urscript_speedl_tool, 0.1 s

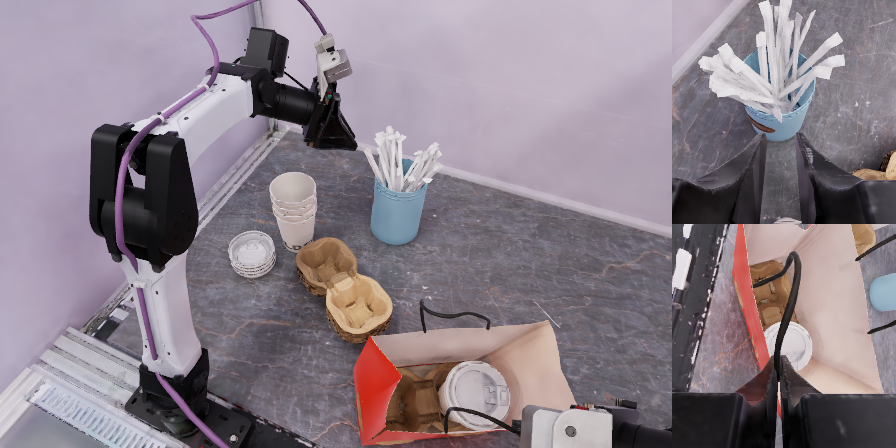R 176 430 130, -69 58 44, 17 -45 87, 2. L 27 473 633, 93 35 11, 13 -3 -99, 22. Camera 733, 0 74 67, 100 0 0

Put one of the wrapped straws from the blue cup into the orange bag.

speedl(in_tool([0.005, 0.012, -0.001, 0.11, 0.00, 0.12]), a=5) # right
rq_move(255) # right
speedl(in_tool([0.000, 0.000, 0.000, 0.00, 0.00, 0.00]), a=5) # left
rq_move(191) # left
